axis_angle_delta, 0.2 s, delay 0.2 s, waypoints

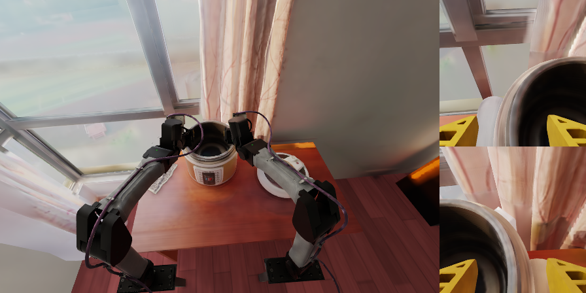R 503 -96 272, 88 3 -47, 0 -100 -5, 49. L 497 138 288, 90 -5 -43, -4 -100 2, 49. Camera -45 -6 835, 63 -2 -77, -5 -100 -2

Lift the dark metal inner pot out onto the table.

right position: 0.2 -0.3 0.2; rotation: -0.92 -0.38 -0.01 3.4; gripper: 5.0
left position: 0.8 0.0 -1.4; rotation: 0.51 0.32 0.80 2.5; gripper: 5.0
